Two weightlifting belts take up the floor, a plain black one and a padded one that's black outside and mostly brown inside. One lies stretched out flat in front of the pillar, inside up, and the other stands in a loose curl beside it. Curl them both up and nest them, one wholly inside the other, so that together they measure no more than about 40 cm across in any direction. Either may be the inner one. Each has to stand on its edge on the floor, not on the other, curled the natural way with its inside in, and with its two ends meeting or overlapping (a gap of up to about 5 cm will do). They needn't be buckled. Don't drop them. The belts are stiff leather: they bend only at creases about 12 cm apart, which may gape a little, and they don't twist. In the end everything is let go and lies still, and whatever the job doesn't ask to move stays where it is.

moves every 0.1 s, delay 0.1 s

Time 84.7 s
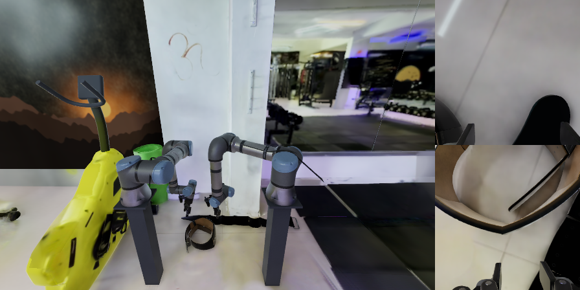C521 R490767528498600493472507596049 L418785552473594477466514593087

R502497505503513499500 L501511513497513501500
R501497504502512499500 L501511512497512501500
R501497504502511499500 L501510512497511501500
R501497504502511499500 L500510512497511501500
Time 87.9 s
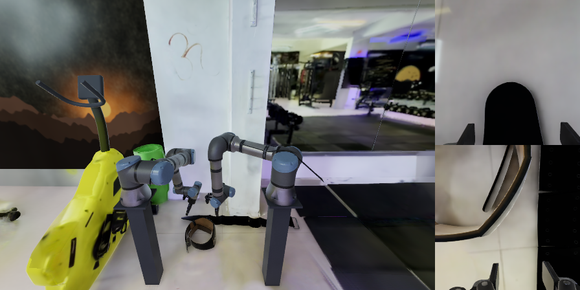C521 R491765531500600500509500600049 L418794565462590479501523597087

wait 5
L497504499
L495508498499500500500
L493512497498500500500
L492513497
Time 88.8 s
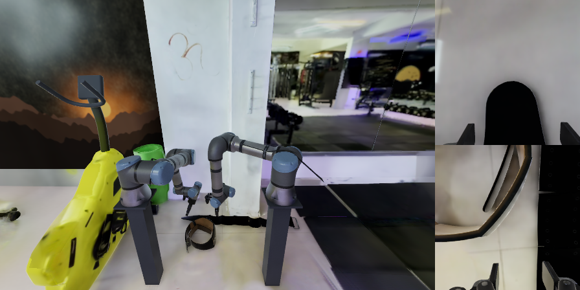C521 R491765531500600500508500600049 L418795565462590479501523597087

L491513497
L492513497498499500500
L492512497
L493511498
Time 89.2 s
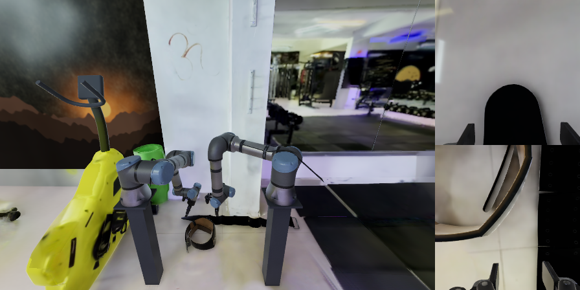C521 R491765531500600500508500600049 L416798564462590478501525597087

L494510498
L494509498499500500500
L495508499
L495507499
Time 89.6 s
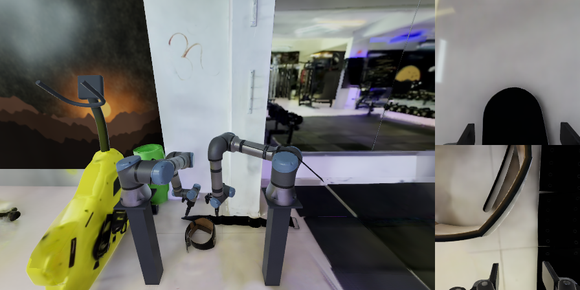C521 R491765531500600500508500600049 L415800563463590477501525597087

L496506499
L496506499
L496505499
L496505499
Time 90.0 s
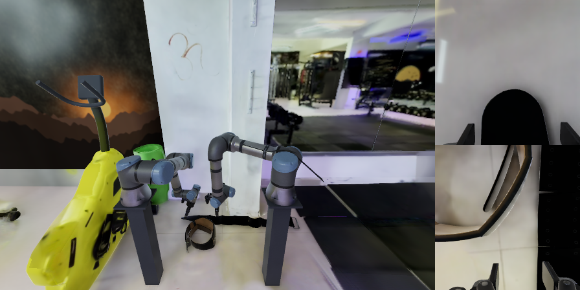C521 R491765531500600500508500600049 L414802563462590476501526597087

L497505499
L497505500
L497504500
L497504500
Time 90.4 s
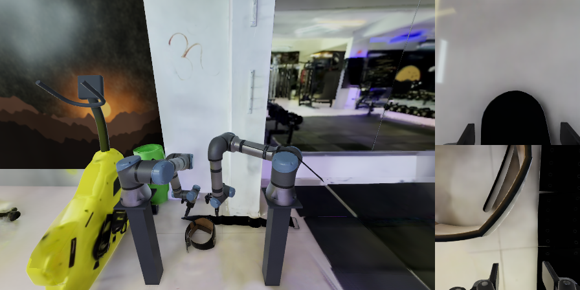C521 R491765531500600500508500600049 L414803562462590476501526597087

L497504500
L497504500
L497504500
L497504500
